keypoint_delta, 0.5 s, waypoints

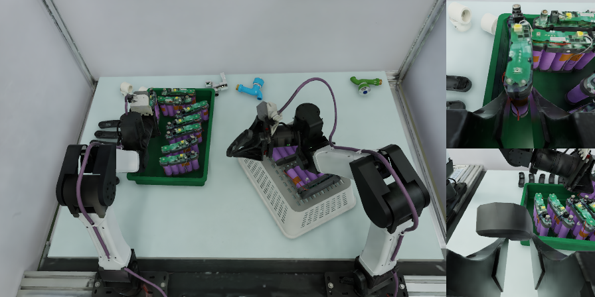R -6 764 490, -100 0 -7, -7 1 100, 26. L -285 873 686, 1 27 96, 100 0 0, 22. Camera 963, -5 84 54, 100 6 0

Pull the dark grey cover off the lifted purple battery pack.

R500500500498500526502500475 L496545493479498500522498500
